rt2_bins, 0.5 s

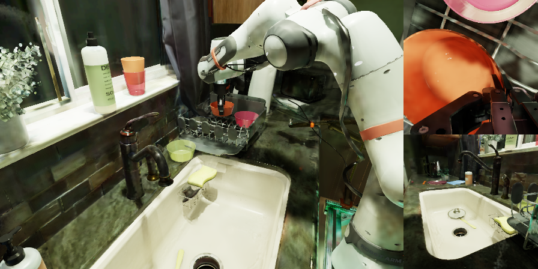R 596 -440 116, 5 -22 -97, -35 91 -22, 3. Camera 180 533 521, 42 -79 -45, -88 -47 0

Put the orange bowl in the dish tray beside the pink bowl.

0 126 124 111 128 128 128 255
